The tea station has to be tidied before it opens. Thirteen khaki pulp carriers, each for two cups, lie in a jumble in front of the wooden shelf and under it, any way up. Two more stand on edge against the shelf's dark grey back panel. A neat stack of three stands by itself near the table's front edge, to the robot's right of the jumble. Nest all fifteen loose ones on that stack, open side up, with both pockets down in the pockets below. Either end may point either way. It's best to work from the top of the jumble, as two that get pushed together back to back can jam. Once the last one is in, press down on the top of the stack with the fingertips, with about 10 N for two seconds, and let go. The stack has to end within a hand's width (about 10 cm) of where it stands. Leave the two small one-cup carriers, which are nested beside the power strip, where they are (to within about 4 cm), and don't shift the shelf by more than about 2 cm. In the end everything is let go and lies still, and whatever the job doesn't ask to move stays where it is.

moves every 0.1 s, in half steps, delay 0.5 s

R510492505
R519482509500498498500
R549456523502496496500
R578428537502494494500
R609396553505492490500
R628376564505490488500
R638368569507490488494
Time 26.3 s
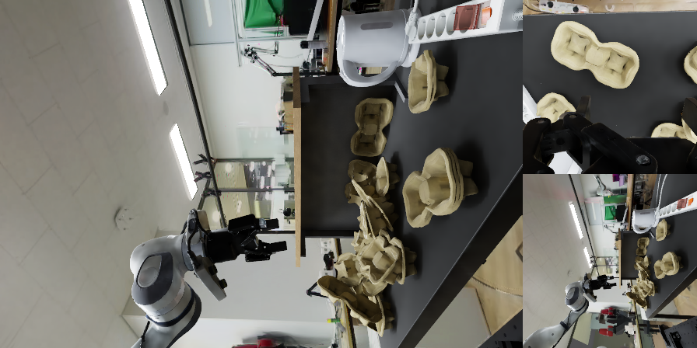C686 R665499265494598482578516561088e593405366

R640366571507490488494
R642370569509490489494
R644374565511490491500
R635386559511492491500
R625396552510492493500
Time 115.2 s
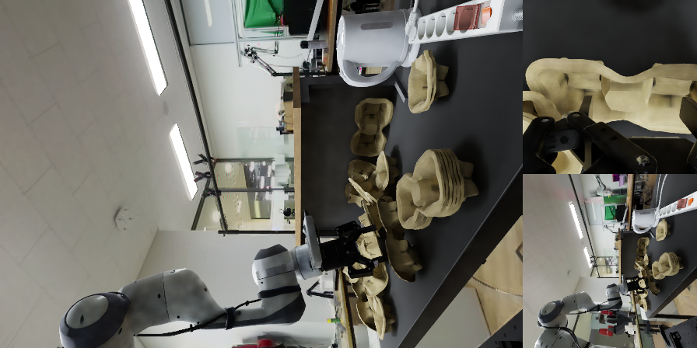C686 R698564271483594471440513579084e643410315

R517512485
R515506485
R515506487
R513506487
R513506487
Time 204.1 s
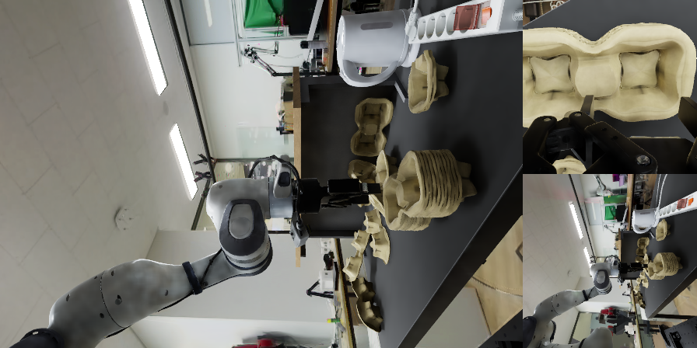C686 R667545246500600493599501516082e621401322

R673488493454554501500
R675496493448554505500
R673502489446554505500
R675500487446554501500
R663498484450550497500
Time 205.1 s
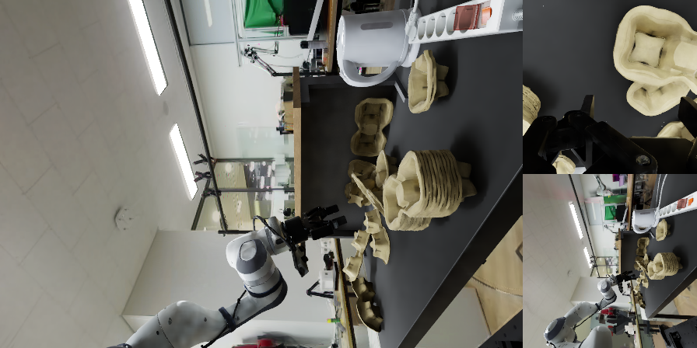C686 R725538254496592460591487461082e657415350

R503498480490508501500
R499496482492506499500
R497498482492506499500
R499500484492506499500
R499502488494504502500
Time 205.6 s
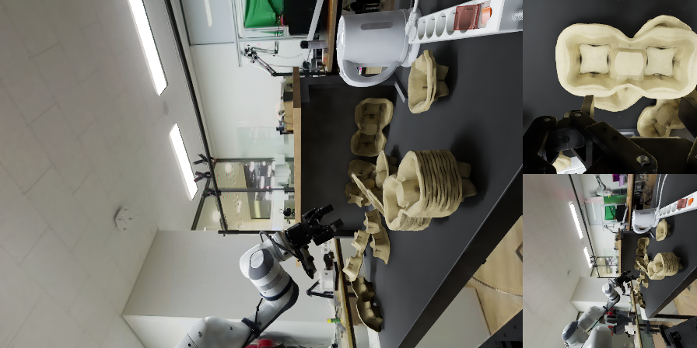C686 R741538254492585449584478451082e670429362

R501502490494502502500
R501502492
R500500496
hold
hold
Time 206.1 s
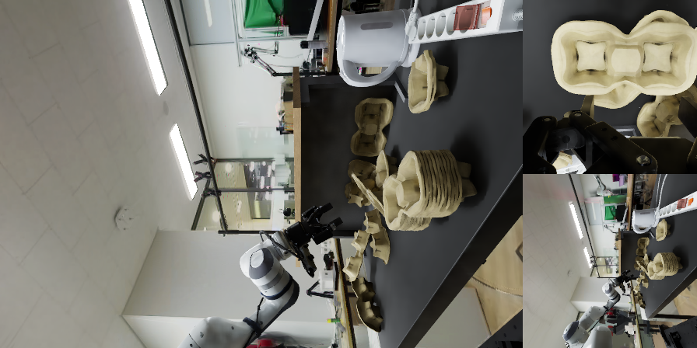C686 R741537253491585448583477449082e672431363

R500498504
R500498504
R500498504
R500500504
R498500504
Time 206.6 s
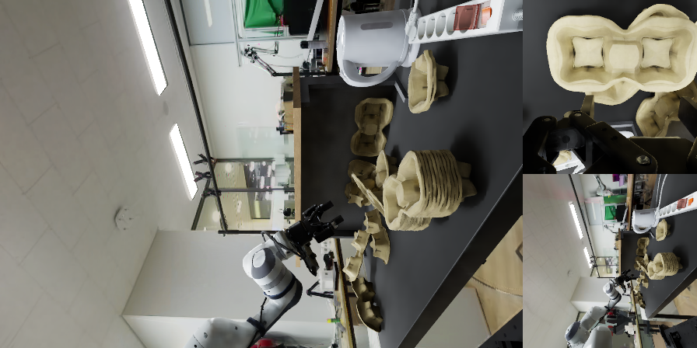C686 R741538252490583446583477449082e673433363

R498500504
R498500504
R500532494
R503566486
R506610472502498500500
R509640452500496498500
R512636439
R512622433496494500500
R514590439496494500500
R515564449498494500500
R519542461498494498500
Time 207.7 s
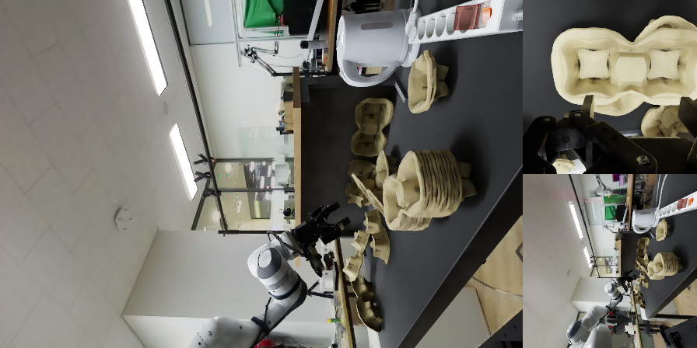C686 R741548252491585448582478448082e676437361

R520530471500492498500e518532477
R521520481500492496500
R519516485500492496500
R519510489498494498500
R517506491498494498500
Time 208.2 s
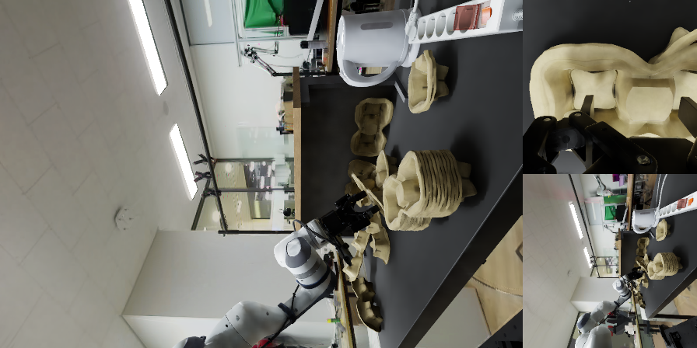C686 R739566242489584447582478447082e684448354

R517504491498494498500
R515504491500494498500
R513506491500494498500
R513506491500494498500
R513506491500496498460
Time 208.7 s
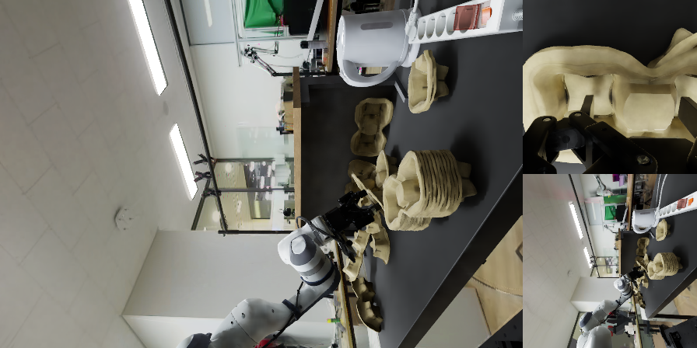C686 R740567241490584447582478448082e685450353

R508506493500496498460
R506504494500498498460
R502502498500498498460
R500502502500500500460
R500502504500500500460
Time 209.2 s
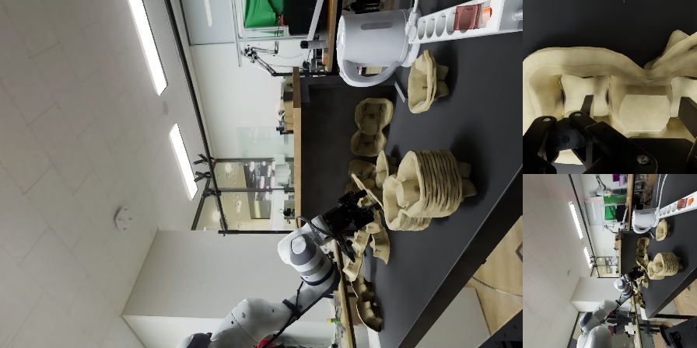C686 R741567241491584447583477449082e685450352

R500502502500500500460
hold
hold
hold
hold
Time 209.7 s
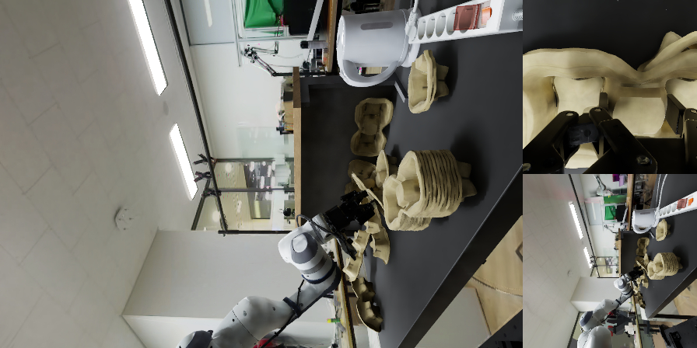C686 R742567240492584447584477450056e686450351

R498492502
R498482502
R498454502
R498424502
R492396503
R483378511504498502490
R445382518513492509490
R406390524521486513490
R356404527529476518490
R318414530537466520490
R295428541545458521490
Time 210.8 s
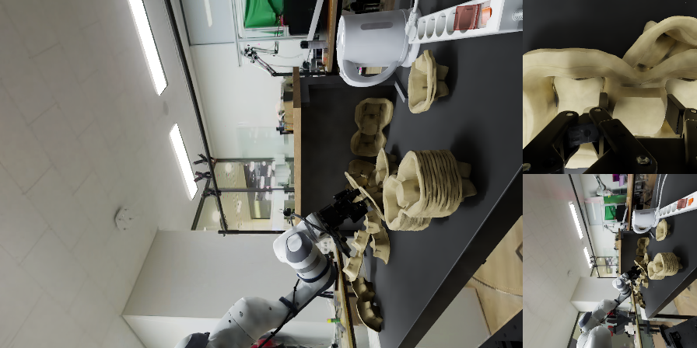C686 R744558238494583444584474452056e683446352

R288440551549454517490e312322432
R292458561551450513490e295338423
R297478567554448509490
R319500573550450507490
R365524577546460505490
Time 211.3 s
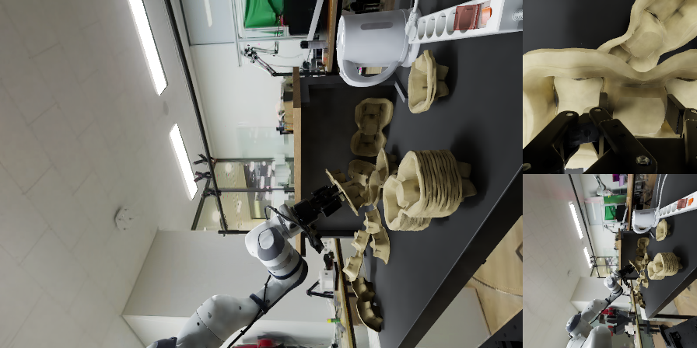C686 R722538234492588453593490466056e667425349

R383540579544462503490
R409546572538466504490
R382548561536460508490
R354550555540454509490
R342556552540454507490
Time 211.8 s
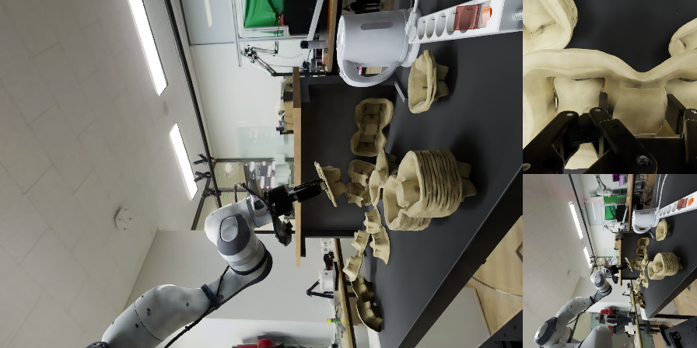C686 R690527234496595468599500488056e644406341

R344560550538456506490
R381556550532466504490
R418554555526474504490
R460548558522484501490
R484544557520490501490
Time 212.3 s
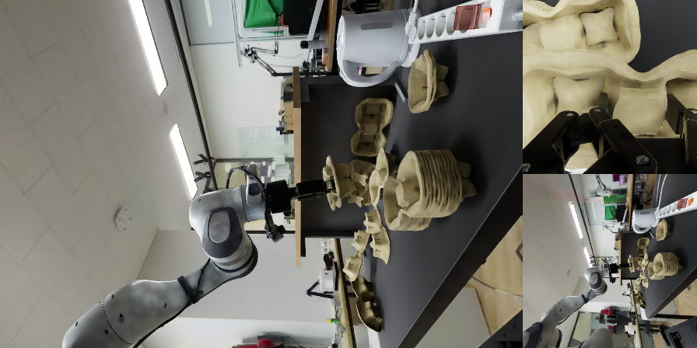C686 R665531237501599487599501517056e629401336

R494540556518494501490
R497538552518496501490
R497538552518496501490
R495538552518496501490
R497532542514496501490
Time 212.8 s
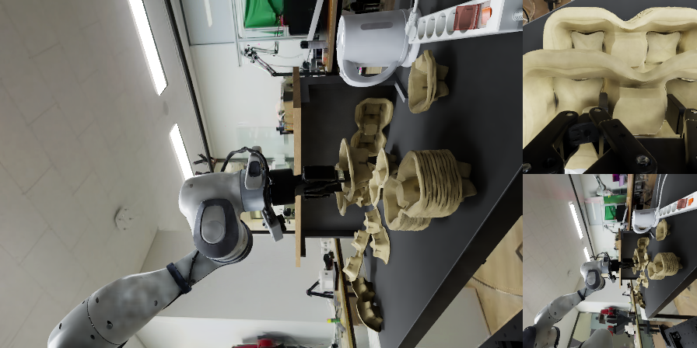C686 R653534237501600493596501528056e625400334

R496522528508498501490
R497510512
R498502502
R498498498
R498496496
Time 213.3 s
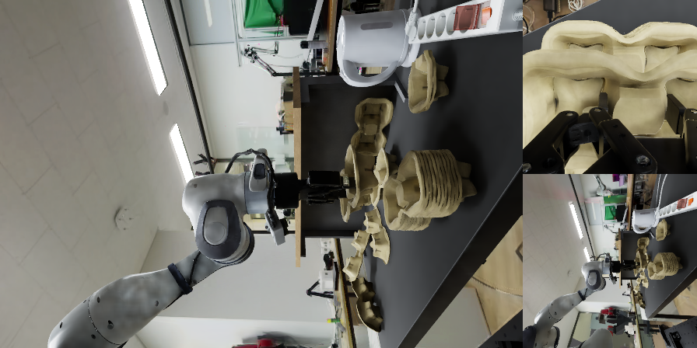C686 R652537242501600499596500530056e625400334

R498496496
R498496496
R498496496
R498496498
R500496498
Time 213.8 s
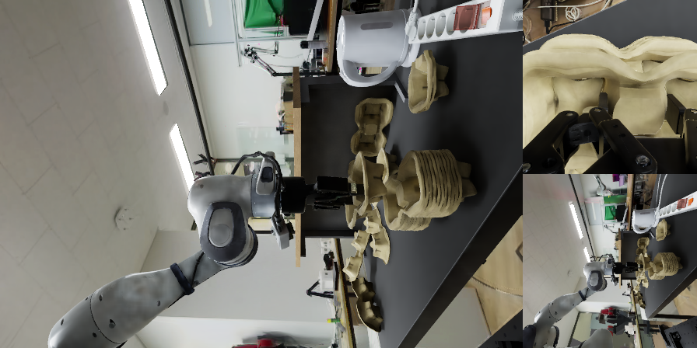C686 R652539244501600501595499530056e624400332

R500496498
R498496496
R498500498
R496506498502500500490
R492516499
R490526499506502500490
R490530501506502500490
R492532501506504498490
R496530500506504498490
R498528496
R502534494
R505540492
R508548493500506496490
R510554495500506494490
R510554497500506494490
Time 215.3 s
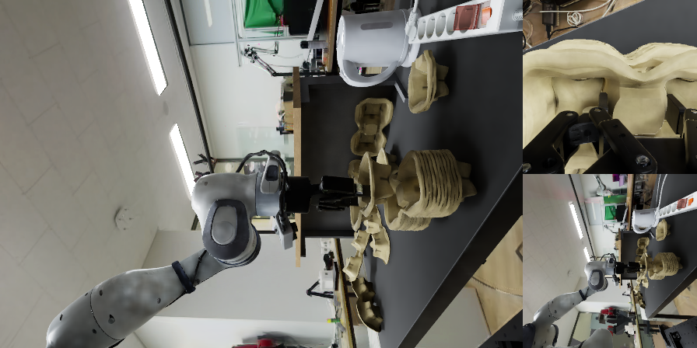C686 R650542245499600504595499531056e622400328

R510552499500504494490
R510552499500504494490
R510552499500504494490
R512552499500504494490
R514550501500504494490
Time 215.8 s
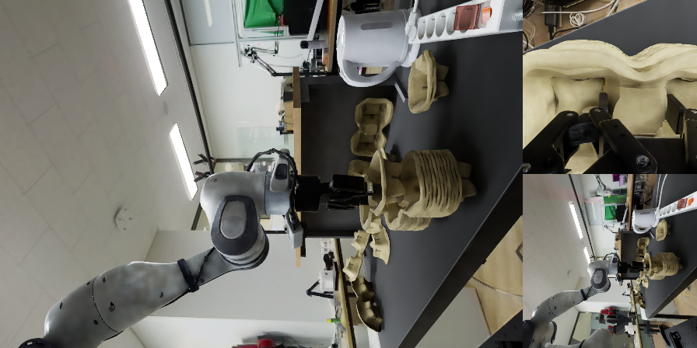C686 R650548244499600504595500531056e618402320

R518542501500504494490
R520532499500504494490
R520520497500504494490
R518512497500504496490
R518510497498504496526
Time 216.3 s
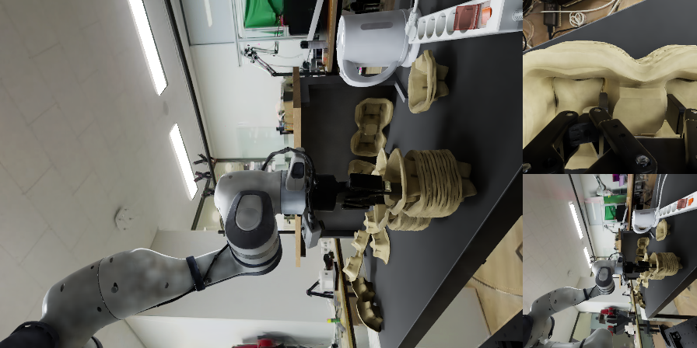C686 R648555244499600504595500531056e613403312

R516512497498504496526
R516512497498504496526
R516510499500504496521
R514494499500502496509
R512476499
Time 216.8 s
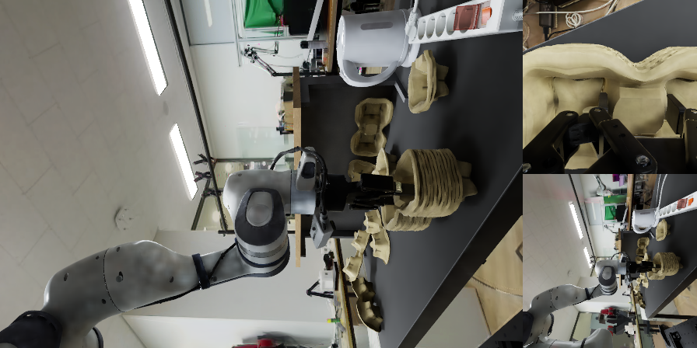C686 R649558244500600504595499531056e610405308

R512440499
R508406501
R515394511498506506500
R527398520493510514500
R569414543489520517500
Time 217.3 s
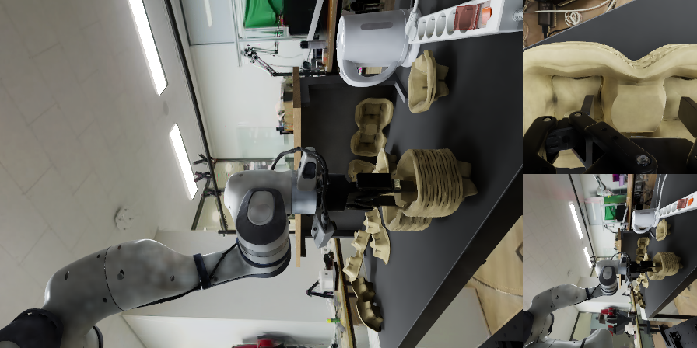C686 R650558244501600504596498530082e612405310

R607430557487528517500
R640442569485538515500e560500600
R658450572485544515500e542504571
R666458573485546511500
R666466567485544511500
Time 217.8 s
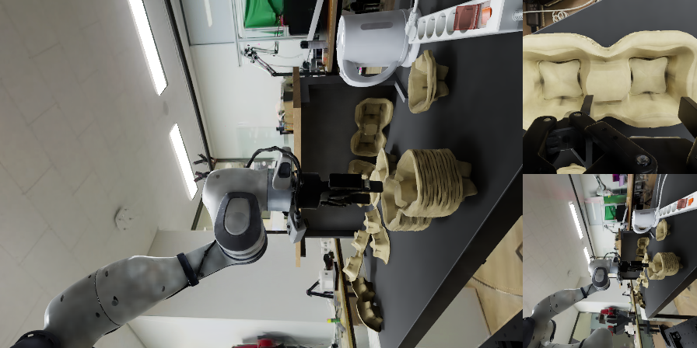C686 R661542246503600503597497523082e621401325

R637476553489538509500
R612484535492532505500
R620486532496534498500e438520310
R589486514498528496500e432520313
R619490526494534500500e448536282
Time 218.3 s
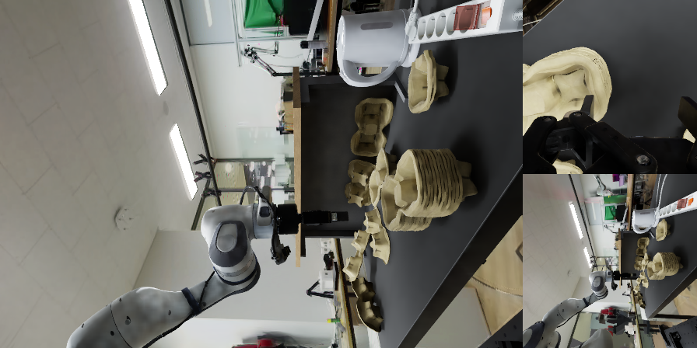C686 R693534260493599491600507498082e631401336

R663488549488542499500e473556260
R708490567482552501500e508578248
R747496584478558501500e549604243
R775514594476564502500e593634241
R786540597474566504500e635666246
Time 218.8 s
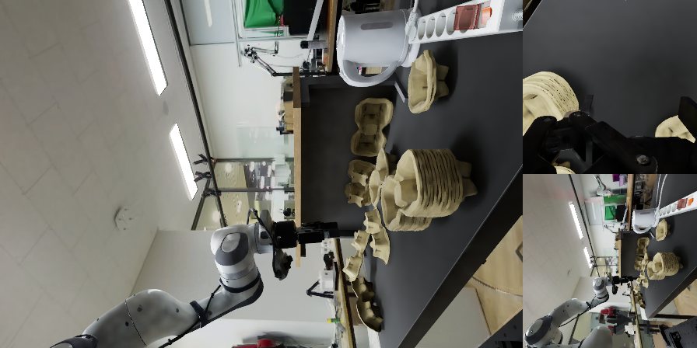C686 R706534265489599488599509486082e636403334

R769570585476560506500e652686251
R731588561478548507500e648700259
R665578523484534507500e600678258
R612550499488524503500e552648255
R567516490494516500500e504606250
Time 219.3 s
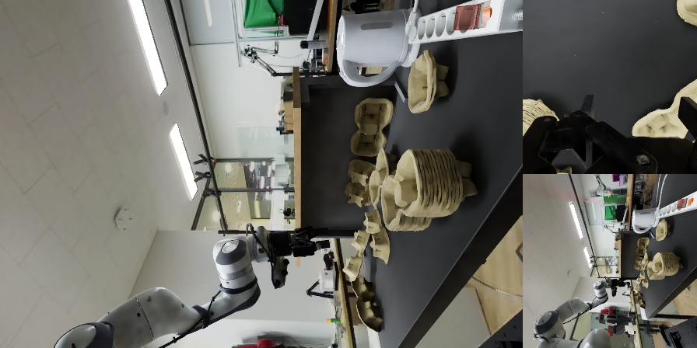C686 R735529277488598482592504460082e647409332

R539492490500512498500e472574248
R520482493502508498500e456554249
R512482495504506498500e450548248
R510488497504506498500e450548248
R508492499504506498500e450548248
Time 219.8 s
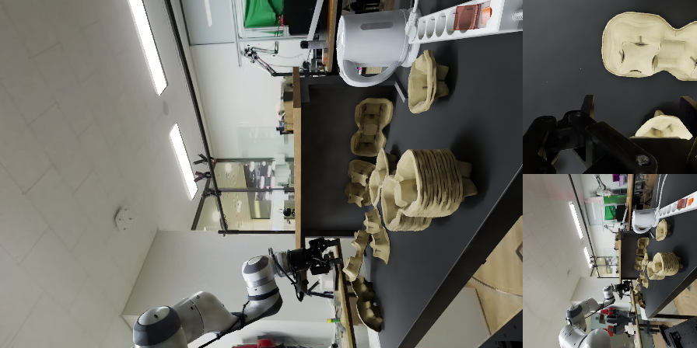C686 R764543287480594474581501442082e672427335

R508496501504506498500e450548248
R508498503e452548250
R506502504e452548252
R504504504e452548252
R504506502e452548254
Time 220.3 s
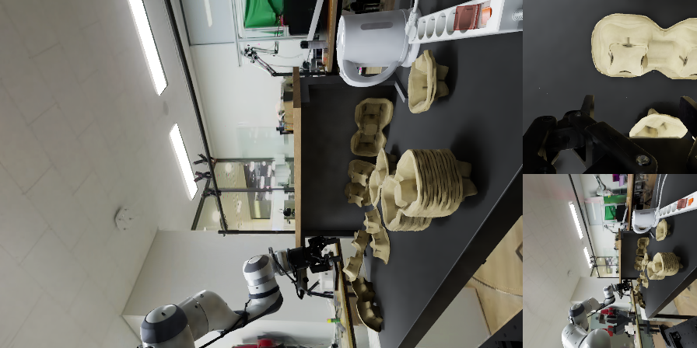C686 R766541286479594474580501440082e674430334

R502506502e452548254
R502504502e450546256
Re450544256
Re448542256
Re448542256
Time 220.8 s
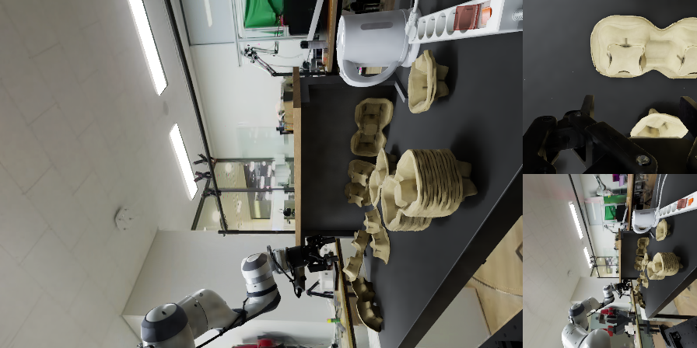C686 R767540286479595475579501439082e674430334

Re448542256
Re448542256
Re448542256
R498534502
R496566502
R494612500498500500500e536548532
R496646498e547568543
R493642484492498497500
R490622473490494499500
